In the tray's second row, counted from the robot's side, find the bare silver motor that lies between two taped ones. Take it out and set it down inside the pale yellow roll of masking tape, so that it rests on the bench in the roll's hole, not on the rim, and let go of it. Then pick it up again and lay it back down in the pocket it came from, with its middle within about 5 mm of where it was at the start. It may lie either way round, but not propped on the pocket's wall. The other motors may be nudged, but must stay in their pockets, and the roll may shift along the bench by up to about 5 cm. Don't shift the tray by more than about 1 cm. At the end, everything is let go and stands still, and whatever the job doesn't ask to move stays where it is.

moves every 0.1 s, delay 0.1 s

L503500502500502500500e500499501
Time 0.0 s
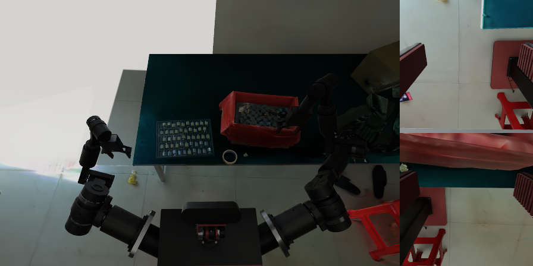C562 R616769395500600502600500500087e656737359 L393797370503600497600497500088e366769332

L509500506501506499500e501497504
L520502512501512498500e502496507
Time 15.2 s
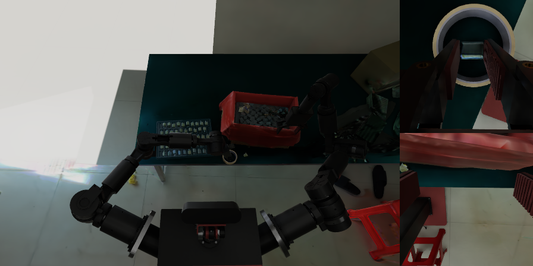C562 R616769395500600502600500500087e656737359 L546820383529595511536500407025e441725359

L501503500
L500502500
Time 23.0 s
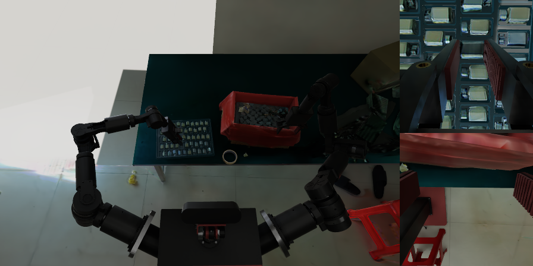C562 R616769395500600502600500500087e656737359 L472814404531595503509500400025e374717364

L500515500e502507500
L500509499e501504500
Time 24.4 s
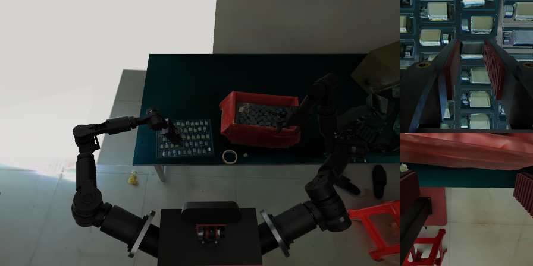C562 R616769395500600502600500500087e656737359 L472818405531595503509500400025e375719364

L500503500
L500503500
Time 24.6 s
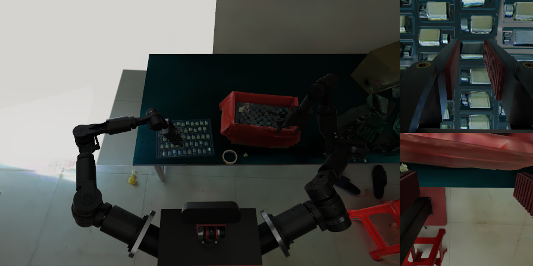C562 R616769395500600502600500500087e656737359 L473819405531595502509500400025e375719364

L500503500
L500502500
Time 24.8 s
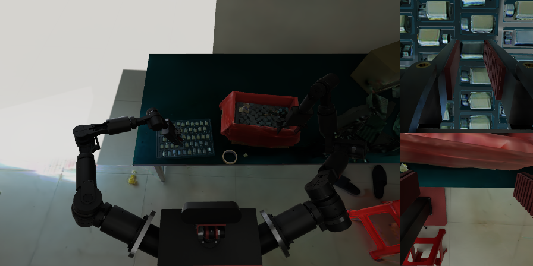C562 R616769395500600502600500500087e656737359 L473819405531595502509500400025e375719364

L500502500
L500503500
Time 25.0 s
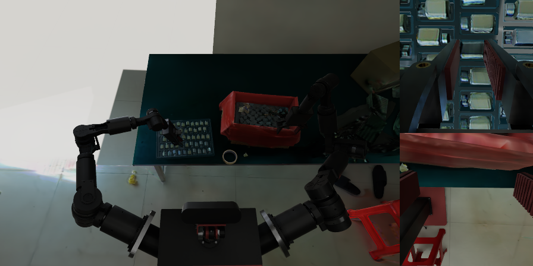C562 R616769395500600502600500500087e656737359 L473820405531595502509500400025e375719364

L500503500
L500503500
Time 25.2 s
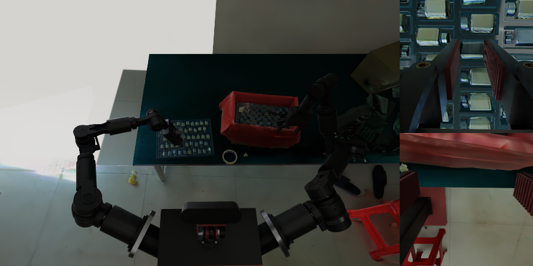C562 R616769395500600502600500500087e656737359 L473820405531595502509500400025e375720364

L500502500
L500502500
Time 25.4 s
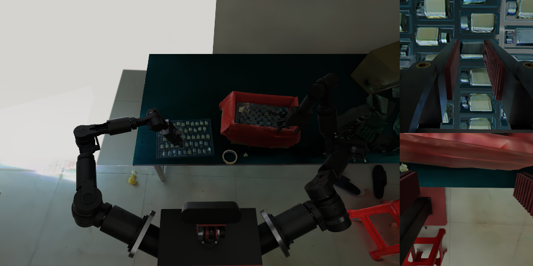C562 R616769395500600502600500500087e656737359 L473821405531595502509500400025e375720364

L500503500
L500503500
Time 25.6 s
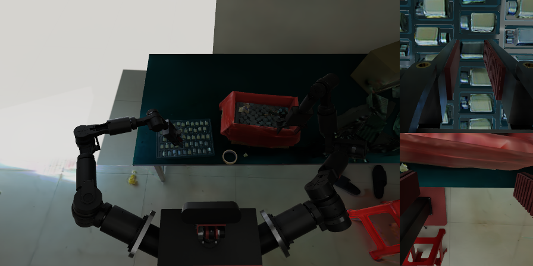C562 R616769395500600502600500500087e656737359 L473821405531595503509500400025e375720364

L500500500
hold
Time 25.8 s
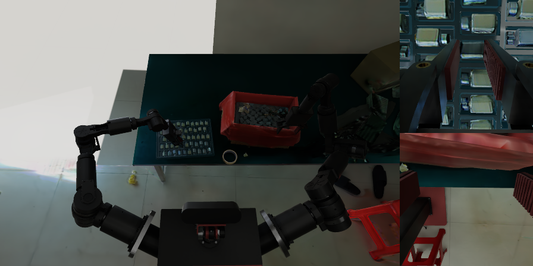C562 R616769395500600502600500500087e656737359 L473821405532595503509500400025e375720364

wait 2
L500500500500500500514
L500500500500500500507
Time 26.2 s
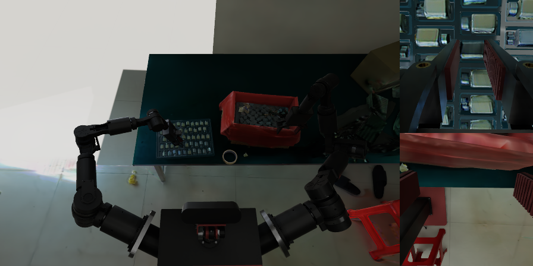C562 R616769395500600502600500500087e656737359 L473821405532595503509500400026e375720364

L500501500500500500505
hold
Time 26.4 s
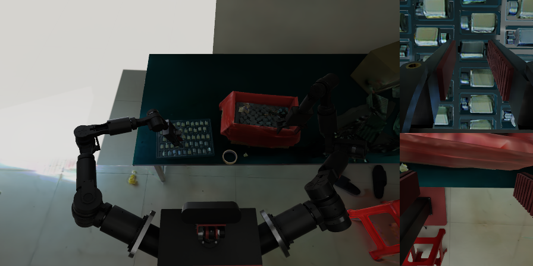C562 R616769395500600502600500500087e656737359 L473821405531595503509500400033e375720364

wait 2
L500490500
L500482501
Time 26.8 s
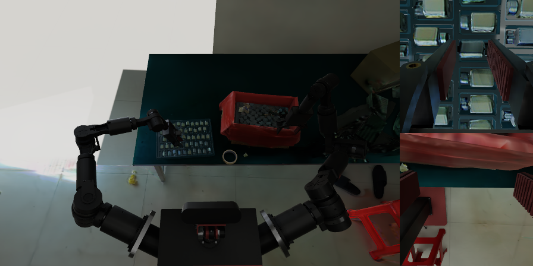C562 R616769395500600502600500500087e656737359 L472821405531595502509500400033e375720364

L496472501500500500540
L491467500500500500540
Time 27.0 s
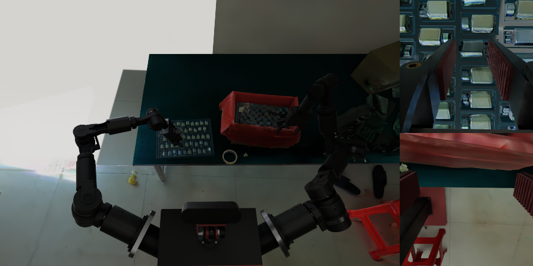C562 R616769395500600502600500500087e656737359 L472819405531595503508500400033e375719364

L489464500500500500540
L489466500500500500525
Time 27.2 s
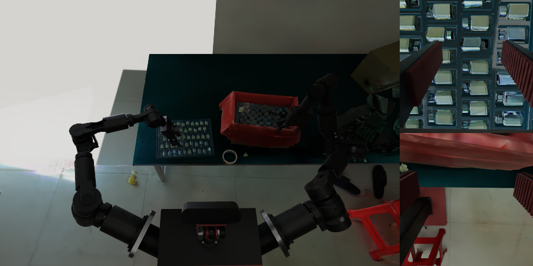C562 R616769395500600502600500500087e656737359 L470811404531595502508500400067e372715364

L494479500501500499512
L498493501501500499505
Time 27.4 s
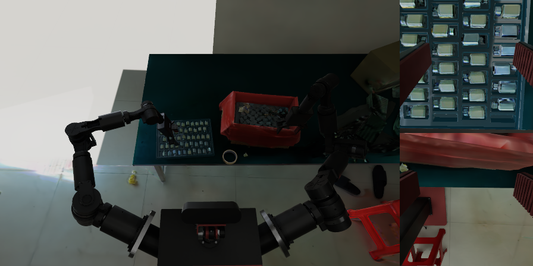C562 R616769395500600502600500500087e656737359 L468804405531595502508500400082e370713363

hold
hold
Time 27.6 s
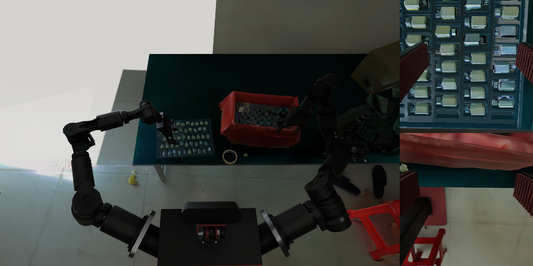C562 R616769395500600502600500500087e656737359 L468803405532595503508500400084e369712363

hold
hold
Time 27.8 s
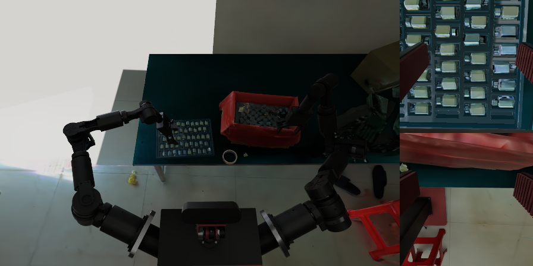C562 R616769395500600502600500500087e656737359 L468803405532595503508500400084e369712363

hold
hold
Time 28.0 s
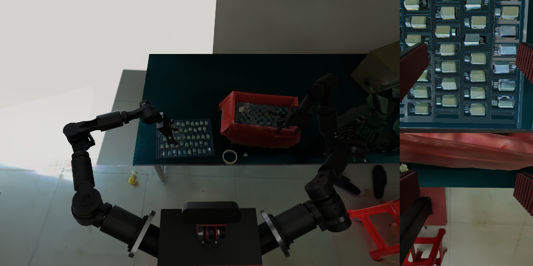C562 R616769395500600502600500500087e656737359 L468803405532595503508500400084e369712363

hold
hold
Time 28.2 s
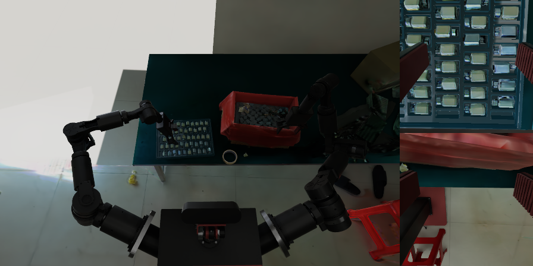C562 R616769395500600502600500500087e656737359 L468803405532595503508500400084e369712363

hold
hold
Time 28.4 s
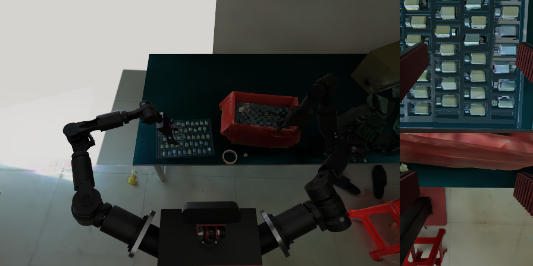C562 R616769395500600502600500500087e656737359 L468803405532595503508500400084e369712363

hold
hold
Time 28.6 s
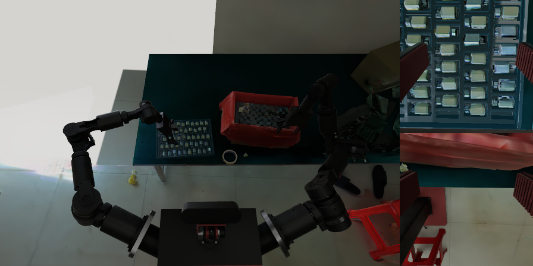C562 R616769395500600502600500500087e656737359 L468803405532595503508500400084e369712363

hold
hold
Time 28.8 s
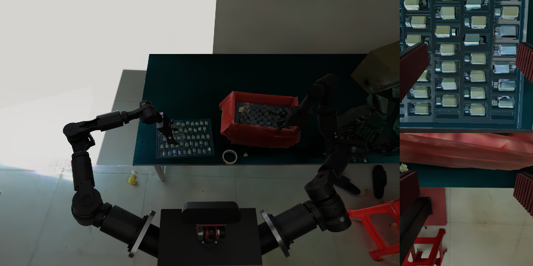C562 R616769395500600502600500500087e656737359 L468803405532595503508500400084e369712363

done
